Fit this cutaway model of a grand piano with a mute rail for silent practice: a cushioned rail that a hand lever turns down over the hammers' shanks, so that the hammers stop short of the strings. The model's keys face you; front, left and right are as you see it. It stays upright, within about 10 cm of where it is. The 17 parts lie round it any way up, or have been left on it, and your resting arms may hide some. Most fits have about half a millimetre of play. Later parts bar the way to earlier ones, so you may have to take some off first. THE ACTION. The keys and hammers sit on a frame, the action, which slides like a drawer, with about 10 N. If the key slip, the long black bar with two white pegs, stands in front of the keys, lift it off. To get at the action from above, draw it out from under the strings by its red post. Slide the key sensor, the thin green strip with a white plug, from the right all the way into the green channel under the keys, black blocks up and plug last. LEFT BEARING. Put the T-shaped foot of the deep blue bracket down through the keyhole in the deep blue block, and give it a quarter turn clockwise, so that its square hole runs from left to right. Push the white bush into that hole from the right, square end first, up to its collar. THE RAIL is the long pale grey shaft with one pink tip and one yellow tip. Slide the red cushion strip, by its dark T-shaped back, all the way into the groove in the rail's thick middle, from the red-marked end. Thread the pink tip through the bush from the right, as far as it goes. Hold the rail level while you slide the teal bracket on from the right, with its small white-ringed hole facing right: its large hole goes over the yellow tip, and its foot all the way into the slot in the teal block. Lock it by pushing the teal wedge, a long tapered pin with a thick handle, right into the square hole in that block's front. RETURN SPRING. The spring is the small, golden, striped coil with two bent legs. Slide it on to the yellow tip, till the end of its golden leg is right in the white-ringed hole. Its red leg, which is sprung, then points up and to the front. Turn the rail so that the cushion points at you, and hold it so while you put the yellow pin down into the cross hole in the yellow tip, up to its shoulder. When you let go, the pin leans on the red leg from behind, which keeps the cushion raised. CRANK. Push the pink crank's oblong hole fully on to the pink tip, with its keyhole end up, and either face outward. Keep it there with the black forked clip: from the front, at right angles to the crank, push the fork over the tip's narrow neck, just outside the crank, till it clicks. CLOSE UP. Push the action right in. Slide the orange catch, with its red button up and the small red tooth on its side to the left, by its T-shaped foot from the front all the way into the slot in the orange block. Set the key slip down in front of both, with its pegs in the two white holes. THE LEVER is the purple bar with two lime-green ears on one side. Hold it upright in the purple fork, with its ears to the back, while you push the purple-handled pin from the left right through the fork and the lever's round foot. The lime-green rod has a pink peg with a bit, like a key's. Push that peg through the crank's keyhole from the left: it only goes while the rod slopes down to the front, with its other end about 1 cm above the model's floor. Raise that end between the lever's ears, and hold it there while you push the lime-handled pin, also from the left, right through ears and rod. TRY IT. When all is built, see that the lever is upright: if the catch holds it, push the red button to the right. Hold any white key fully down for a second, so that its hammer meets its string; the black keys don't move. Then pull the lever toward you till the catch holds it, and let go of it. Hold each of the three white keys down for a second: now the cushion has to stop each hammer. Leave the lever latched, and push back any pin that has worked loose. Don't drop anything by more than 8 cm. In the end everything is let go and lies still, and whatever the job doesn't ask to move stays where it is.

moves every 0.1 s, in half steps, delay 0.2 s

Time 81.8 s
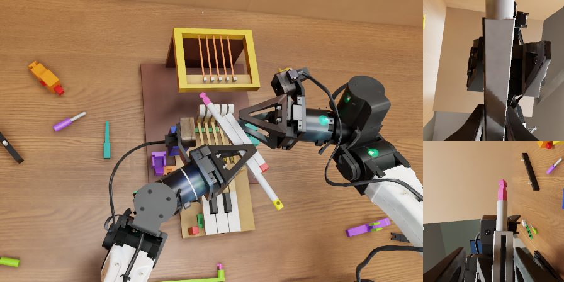C569 R547645302402516507515599495044 L553647290587489549482402510018

R488522479490492499500 L505494494
R488524479488492499500 L505494494
R490522479490490499500 L505494494
R490522479490490499500 L505494494
R490522479490490501500 L505494494
R490520481490492501500 L505494494
R490522479490492499500 L505494494
R490522479490490499460 L505492494
R490522479490490499460 L505494494
R488514479494490501479 L507502495
R490512479496490502500 L502496496
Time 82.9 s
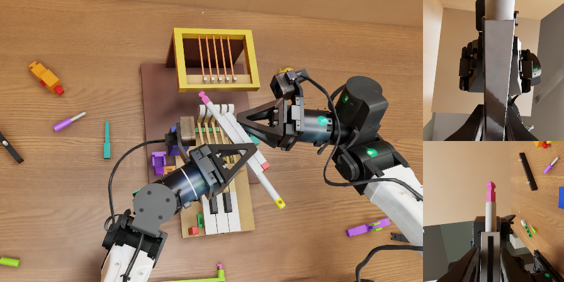C569 R547646302402517508516598493012 L553646290587488549482402509018

R490512479496490502500 L502494496
R490512479496490502500 L502494496
R490512479494490501500 L502494496
R490514479494490501500 L502494496
R492512479496490502500 L502494496
R492512479496490502500 L502494496
R492512479496490502500 L502494496
R492512479496490502500 L502494496
R492512479496490502500 L502494496
R492514479496490502500 L502496496
R492514479496490502500 L502494496
R492514479496490502500 L502496496
R492514479494490501500 L502496496
R492514479494490501500 L502496496
R492514479494490501500 L502496496
R492514479494490501500 L502496496
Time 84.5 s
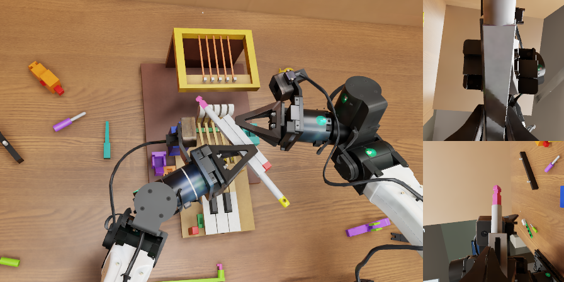C569 R547646302402516507516598493000 L553647290587489548482402510018

R492514479494490501540 L502496496
R492514479496490502540 L502496496
R492514479494490501524 L500496500
R496520481492494499500 L496484502508496499490
R496520483492494499500 L496484502508496499490
R496522483490494499500 L496484502510496499490
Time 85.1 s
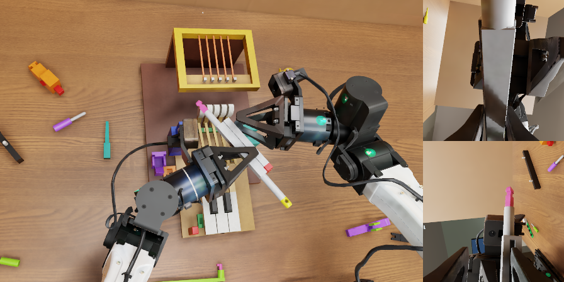C569 R546645302401515506515599495039 L554648289588491546483402513018

R496522483490494499500 L496484502510496499490
R496522483492494499500 L496484502510496499490
R496522483492494499500 L496484502510496499490
R496522483490494499500 L496484502510496499490
R496522483490494499500 L496484502508496499490
R496522483490494499500 L496484502508496499490
R496522483492494499500 L496484502510496499490
R496522483492494499500 L496484502510496499490
R496522483490494499500 L496484502510496499490
R496522483490494499500 L496484502510496499490
R496522483490494499500 L496484502510496499490
R496522483492494499500 L496484502508496499490
R496522483492494499500 L496484502508496499490
R503506492496496500500 L496484502510496499490
R508492499500500500500 L496484502510496499490
R518490500 L496484502510496499490
R526490499 L496484502510496499490
R526490499 L494484503508494499490
R528494499 L491484507508492499490
R530498501 L489486509508490499490
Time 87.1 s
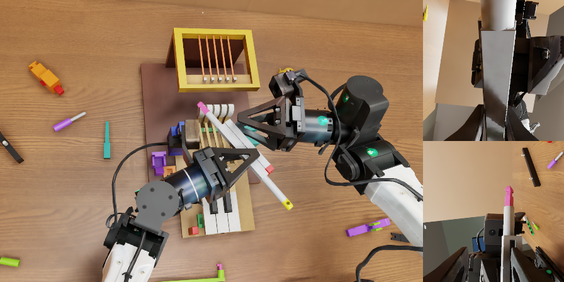C569 R547645301401515504515599493039 L555648288589491544483402513018

R534500502 L489486509506492499490
R534504504 L487488511504490498490
R534510502 L489490513502490498490
R536516502500506498500 L488492515502490498490
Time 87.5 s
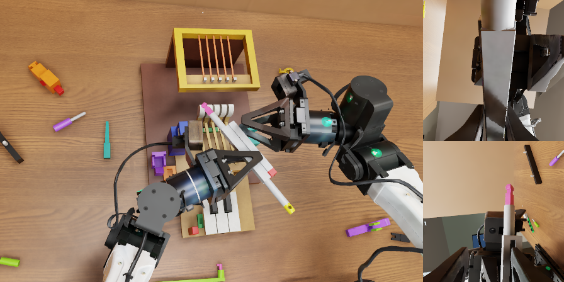C569 R548644300401514503514599495039 L556647287590490542484402511018

R536520502498508498500 L486494517502490498490
R532522503498508498500 L486496517500490498490
R530522505496508498500 L488496517500490498490
R527514513500508498500 L497510508494496501490
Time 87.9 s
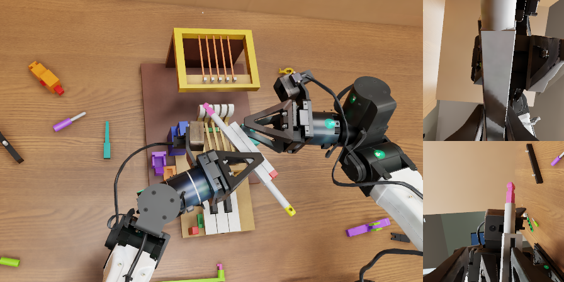C569 R549644298401514502514599496039 L556646287589488543483402509018

R526502519504510498500 L506530499488504503490
R526502519504510498500 L506528497490504503490
R522502516504510498500 L509526493490506503490
R517502514504508498500 L509526493490508503490
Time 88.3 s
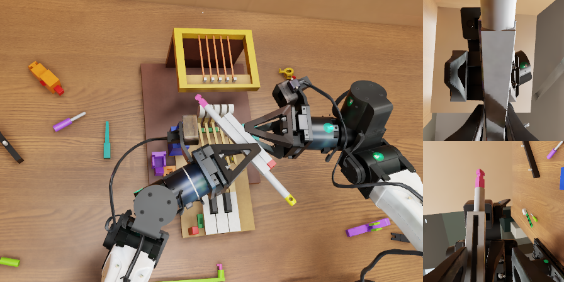C569 R550646297401515501515599493040 L554643290586485548481402504018

R509498509504506498500 L509524491492508503490
R503492506504504500500 L509522491492508501490
R501492506 L507518491492506501490
R502492504 L505516490494506501490
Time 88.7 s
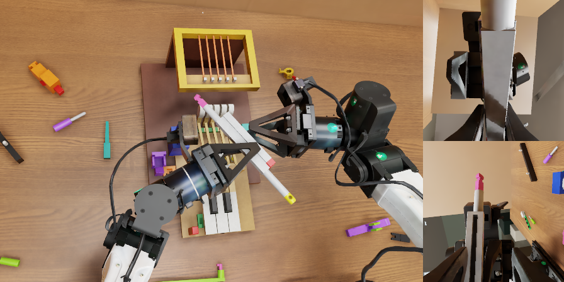C569 R552647299401515503515599493040 L554644290586486549481402505018

R502494502 L503512492496504502490
R500494500 L503510494
R500494500 L500508496
L500506498
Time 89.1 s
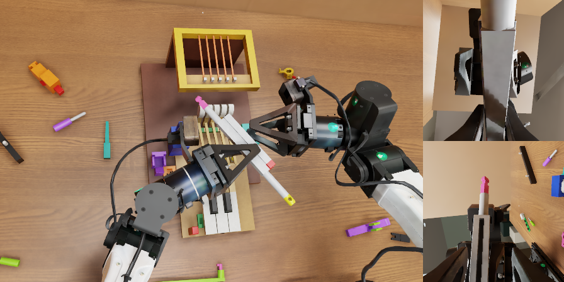C569 R553647299401515504515599494040 L554645290587487547482402507018

hold
hold
hold
hold
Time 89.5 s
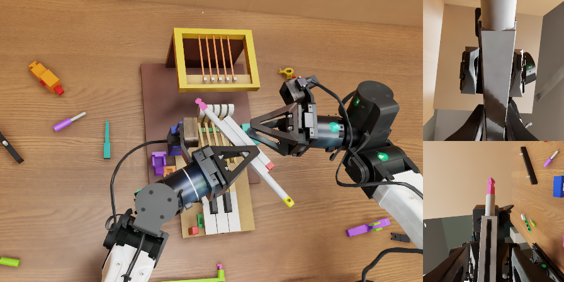C569 R553646299401515505515599494040 L554646289587488547482402509018

R498502500498494500517
R494502499496488500517
R492498499498484500509
R487488505504480502500
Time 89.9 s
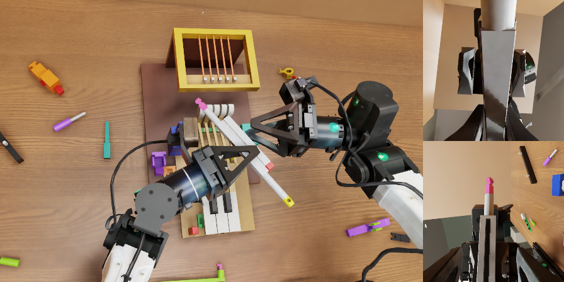C569 R553648298401516503516598489057 L554646289587488547482402509018

R487486507506478505500
R485488507508476505500
R485488505507474507500
R485486505511474507500
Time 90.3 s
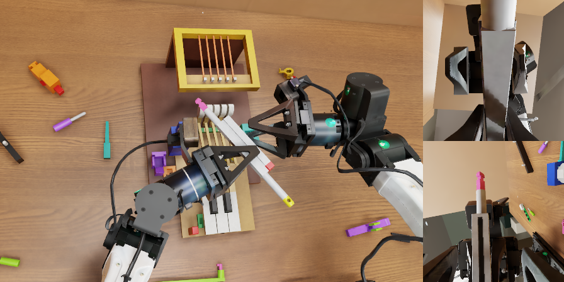C569 R552648298402518495519597483057 L554646289587488547482402509018

R481484504517480510500
R475484505523486512500
R474486501515490510500
R471496491501492506500
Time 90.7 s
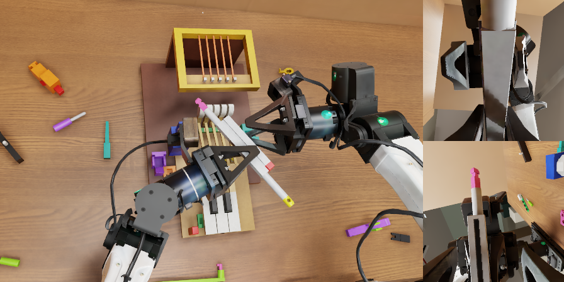C569 R551648299402518489520597486057 L554646289587488547482402509018

R479502490494492503500
R481506486488494501500
R479504488492494501500
R479504490494494501500
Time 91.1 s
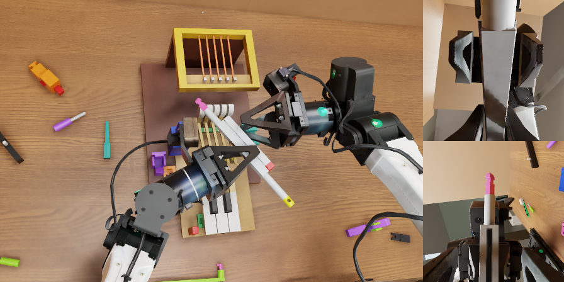C569 R549647300402517488518598492057 L554646289587488547482402509018

R479506488492496501500
R479508490494496501500
R481508488492496499500
R485504488492496499500
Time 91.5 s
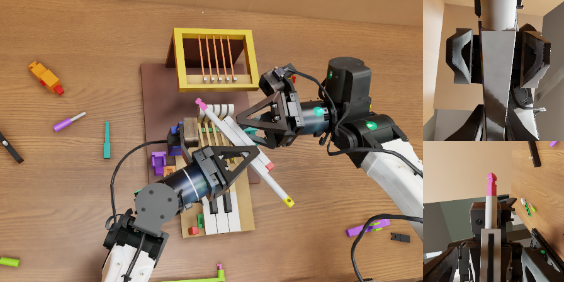C569 R546647300402515487516598493057 L554646289587488547482402509018

R489502493
R491502493
R491502493
R491502493
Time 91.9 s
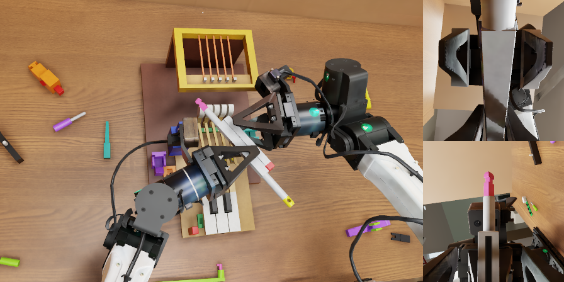C569 R545647299402515487516598491057 L554646289587488547482402509018

R494502495
R496502498
hold
hold
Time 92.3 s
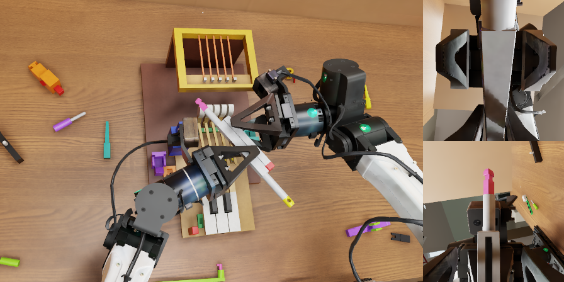C569 R544647298402515485517598490057 L554646289587488547482402509018

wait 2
R500502500500500500460
R500502500500500500460
R500502500500500500463
R500502500500500500481
R500502500500500500483
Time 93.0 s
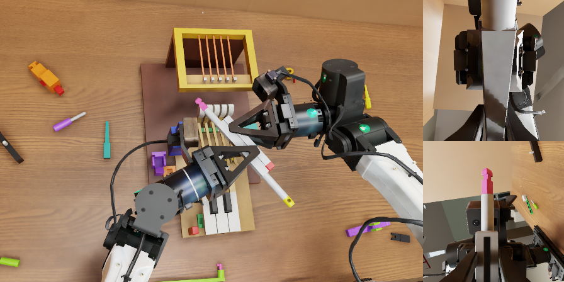C569 R544647298402515485517598490018 L554646289587488547482402508018

R500502500500500500483
R500502500500500500483
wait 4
L500500500500500500533
L500502500500500500533
L500500500500500500523
hold
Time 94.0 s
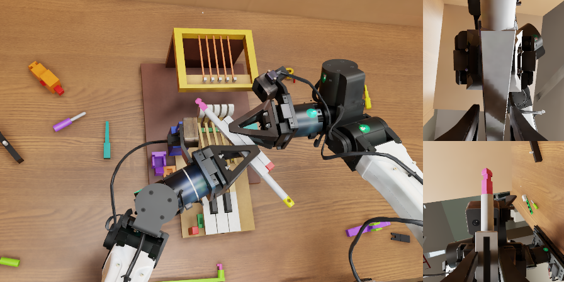C569 R544648298402515485517598490017 L554646289587488547482402508049

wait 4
L468496481504500498500
L438490461506500499500
L408488492515486514500
L398488532521474528500
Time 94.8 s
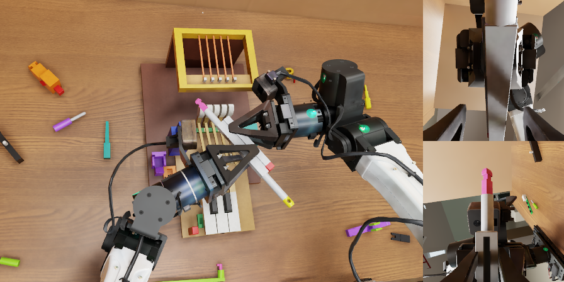C569 R544648298402515485517598490017 L552646288587488548482402508049

L400512570525464547500
L406510589532462560500
L403500586539464572500
L393498585540464581500
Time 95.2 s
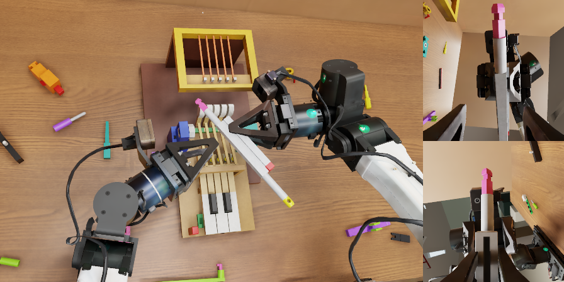C569 R544648298402515485517598490017 L535651293579502561497400507049

R503506490529502495490 L380494572537468588500
R504514480558506488490 L373490561534474594500
R511518473582506482490 L369486541530484598500
R515508469599504480490 L369486527524490601500
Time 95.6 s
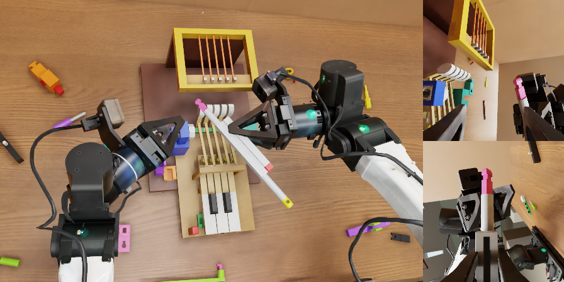C569 R544651297403519487519598496017 L516657304560529574539408505049

R523506474607500477490 L369486504516502602500
R527516475605498473490 L370484489507508603500
R530526485604494469490 L375480467501520603500
R533530491604492465490 L381478449496530600500
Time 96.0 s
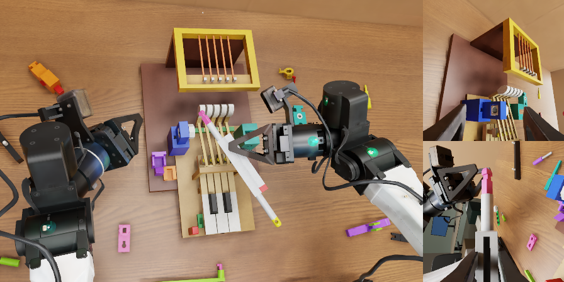C569 R547654291405533499530587540017 L497659302540555574575435508049

R535534508602488462490 L398476441493536588500
R537538516599484458490 L412474439490540577500
R539546532595480454490 L441476466496532556500
R540556542592476449490 L460478494504522537500
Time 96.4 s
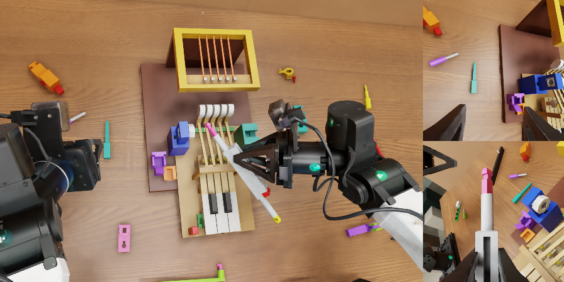C569 R550659290411545510538558572017 L483659291525574562594466503049

R543552555590472447490 L477484508506512521500
R546554563586470445490 L481486506505504511500
R551558568583466440490 L483486506503500506500
R555552570581464438490 L485484507
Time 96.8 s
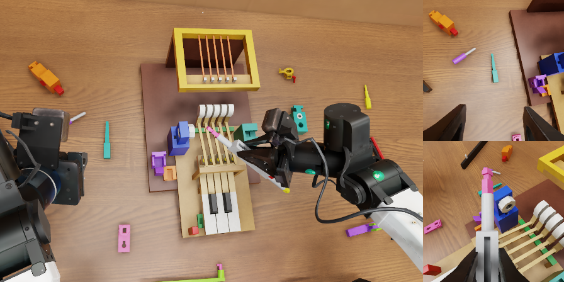C569 R555667295421557522535513593017 L479658287519578559598482491049

R553548572577460436490 L489488507
R547542571573458435490 L494494503
R516522560560466448490 L498498502
R489504547546474461490
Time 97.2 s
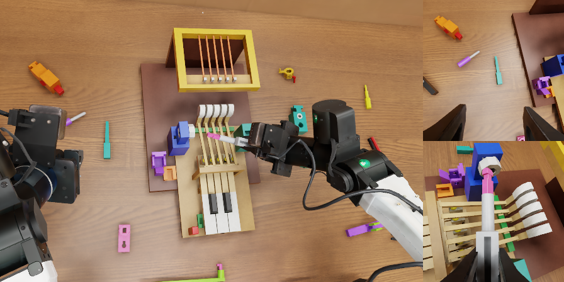C569 R561680303435570529513472595017 L478656288518578560598485491049

R474486536533486477490
R467478525521492488490
R484476522515500495490
R492474521510502497490
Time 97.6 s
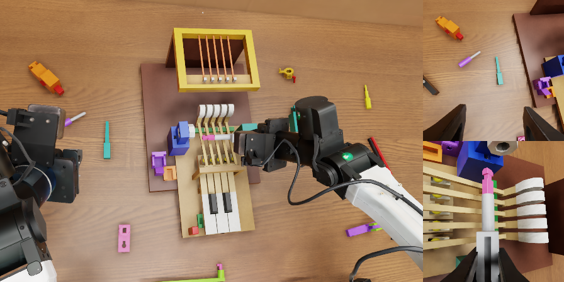C569 R560685307444576534492455589017 L477656288517578560598485491049

R498476522508504499490
R498476520508502501490
R498478518508502501490
R498478516506502501490
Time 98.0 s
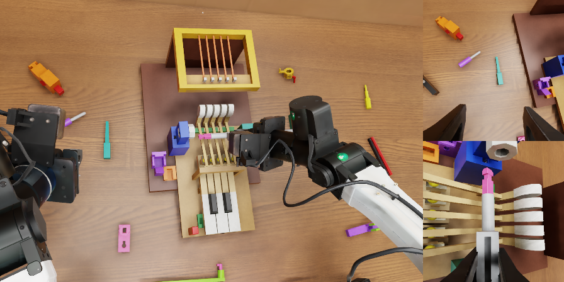C569 R558684307445576535491452588017 L477656288517578560598485491049

R499480514506502501490
R499486510
R502496504
hold
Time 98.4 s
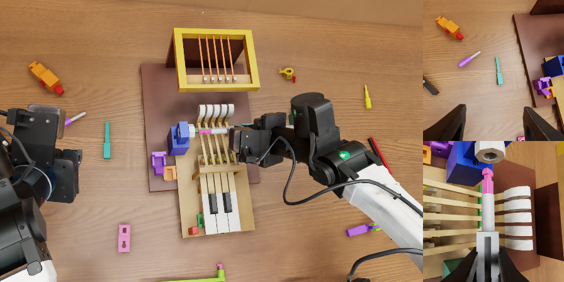C569 R558682309445575538491450586017 L477656288517578560598485491049

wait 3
R494498497
R488498497
R488498497
R484500496
R484502496498502498490
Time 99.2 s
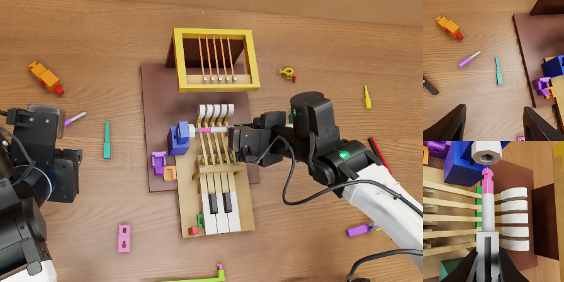C569 R557681310445574538491449586017 L477656288517578560598485491049

R484502496
R492502497
R498504498
R498504498
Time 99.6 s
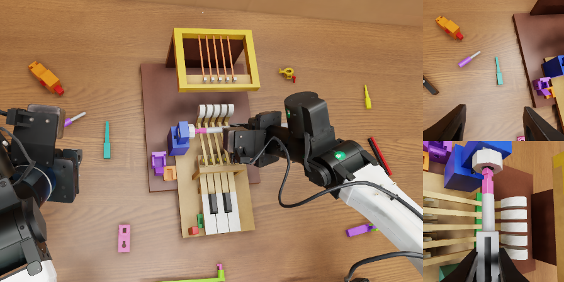C569 R555681309446575539490448585017 L477656288517578560598485491049

R498504498
R498504498
R498504498
hold
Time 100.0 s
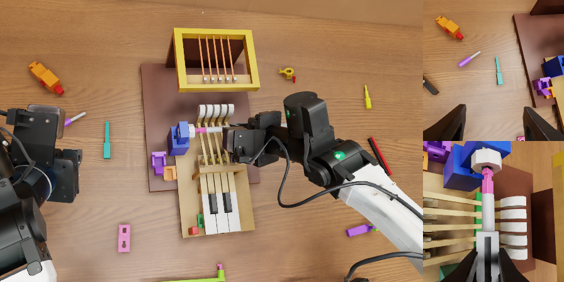C569 R555681309446575539490449585017 L477656288517578560598485491049

hold
hold
hold
R496500498
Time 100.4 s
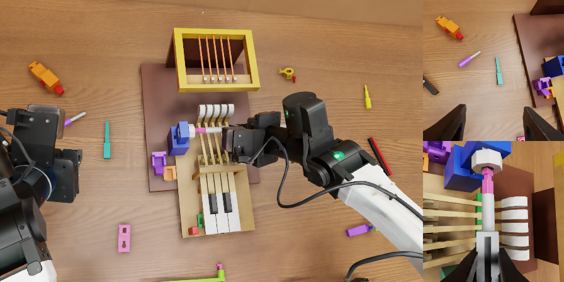C569 R555681309446575538491450586017 L477656288517578560598485491049

R492500497
R488500499
R488500501
R488500501
R488500501
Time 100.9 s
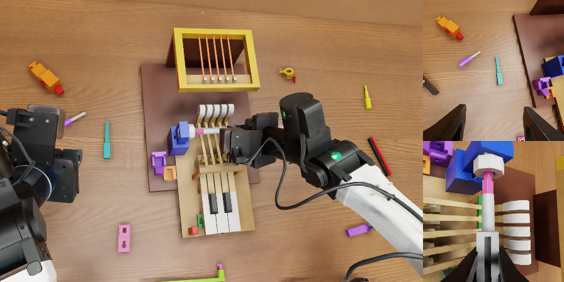C569 R553681309446575538491450586017 L477656288517578560598485491049

R492500501
hold
hold
hold
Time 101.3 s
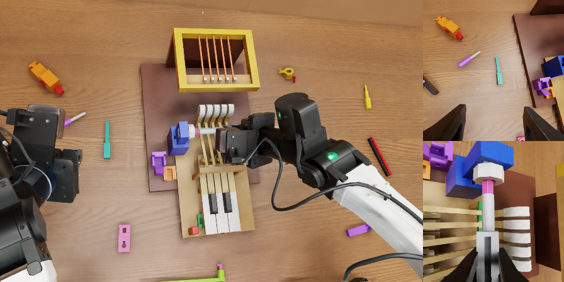C569 R552681308446575538491450586017 L477656288517578560598485491049

R488500501
R476500500
R466500496
R466500496
R466500496
